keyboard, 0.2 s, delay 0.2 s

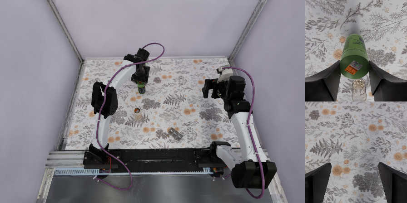R 301 724 506, -20 46 87, 98 4 20, 87. L -78 836 629, 7 92 38, 98 0 -18, 49. Camera 966, -1 86 51, 100 1 0

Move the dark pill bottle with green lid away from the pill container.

L> a20 r2 s8 q3 x43
